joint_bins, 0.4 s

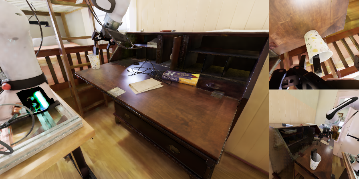R joints 7 -7 -17 -141 42 114 -105, 421 74 174, -9 65 -75, -93 22 29, 83. Camera -32 -633 276, 65 59 -47, 66 -75 -2

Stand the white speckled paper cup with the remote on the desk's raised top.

140 137 122 121 158 135 74 253
